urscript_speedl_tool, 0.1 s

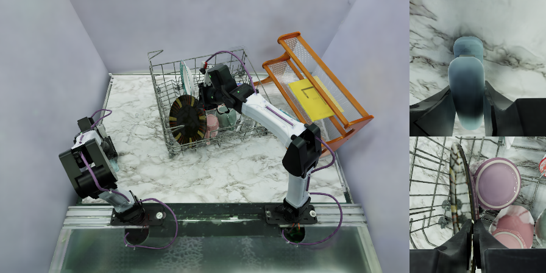R -14 721 555, -57 64 52, 81 31 50, 5. L -407 925 400, -13 97 23, 88 0 47, 29. Camera 948, 1 87 49, 100 -1 0

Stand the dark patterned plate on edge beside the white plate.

speedl(in_tool([0.025, -0.003, -0.013, -0.01, 0.00, 0.02]), a=5) # right
rq_move(255) # right
speedl(in_tool([-0.001, 0.005, 0.000, -0.02, 0.01, 0.10]), a=5) # left
rq_move(191) # left
